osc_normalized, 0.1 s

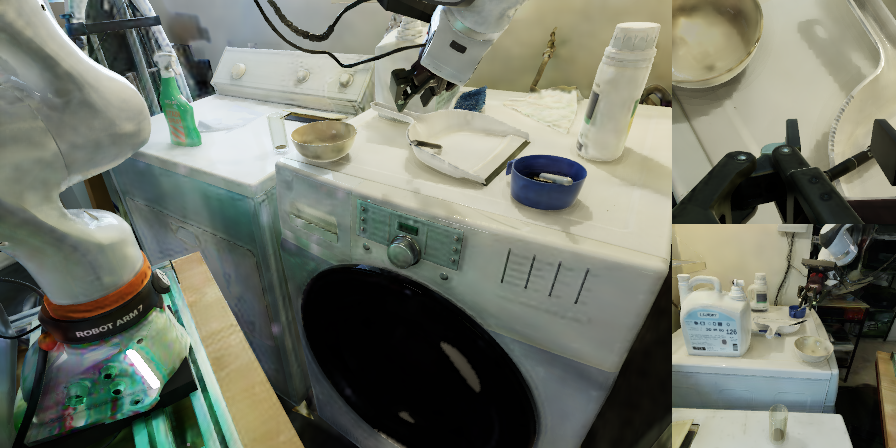R 538 49 133, 11 68 -72, 99 -15 0, 47. Camera 87 -485 347, 38 74 -56, 86 -50 -7

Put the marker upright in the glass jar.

[0.026, -0.160, 0.000, -0.012, 0.005, -0.071, 0.00]
